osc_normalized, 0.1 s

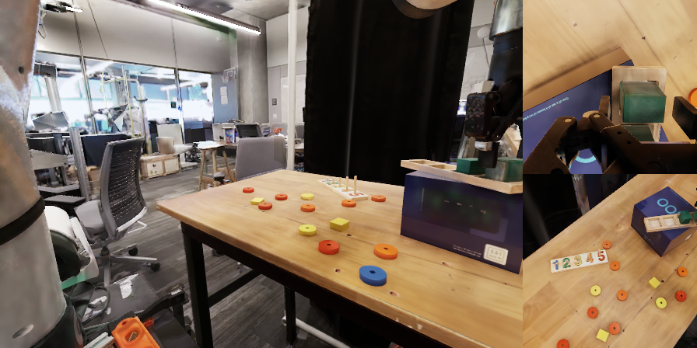R 565 -256 158, -2 0 -100, -86 52 2, 59. Camera 62 -304 232, 63 75 -21, 76 -65 -3

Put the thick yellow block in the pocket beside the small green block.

[-0.020, 0.088, 0.053, 0.001, 0.000, 0.032, -0.44]
